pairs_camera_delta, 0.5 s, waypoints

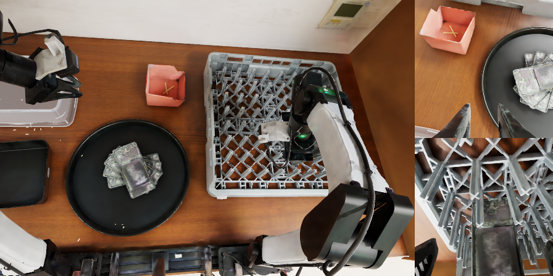R 246 15 706, 18 36 91, 5 -93 36, 92. L -304 -114 570, 51 13 85, 28 91 -31, 24. Camera 760, 15 -39 -91

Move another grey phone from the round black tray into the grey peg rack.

R: position x=-204 y=+8 z=-61 rotation rx=+12.5 ry=-15.2 rz=+35.2 grip=-1 | L: position x=+0 y=+0 z=+0 rotation rx=+0.0 ry=+0.0 rz=+0.1 grip=+1
